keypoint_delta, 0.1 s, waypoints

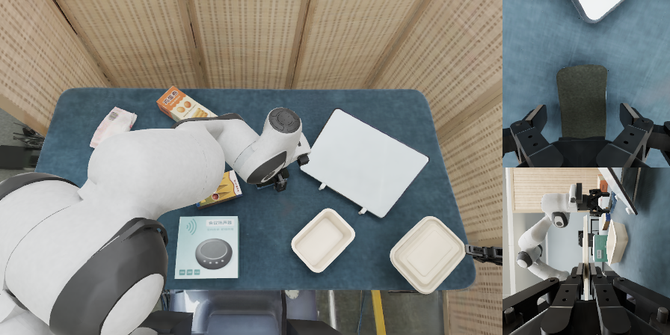R 564 700 54, -98 0 20, 0 100 0, 6. L 74 811 298, 0 100 0, 33 0 -95, 85. Camera 839, 1 93 37, 100 -1 0

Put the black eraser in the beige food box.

R500499499500508502500496502 L497498499487500537514500462
